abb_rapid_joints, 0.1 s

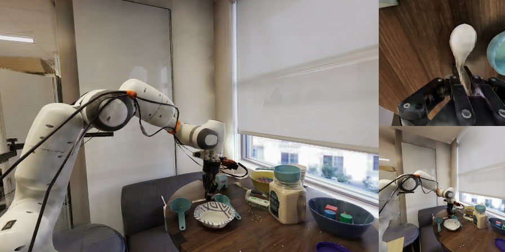R joints -2 19 15 -102 -2 113 -155, 590 134 21, -14 3 -99, -18 -98 0, 14. Camera 172 -563 407, 43 90 -8, 90 -43 -2
MoveAbsJ [-1.8,19.1,15.2,-102.0,-2.4,112.9,-154.5], vmax, fine, tool0;
g_MoveTo 14.0;

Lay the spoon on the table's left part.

MoveAbsJ [-1.8,19.1,15.2,-102.0,-2.4,113.0,-154.4], vmax, fine, tool0;
g_MoveTo 27.2;
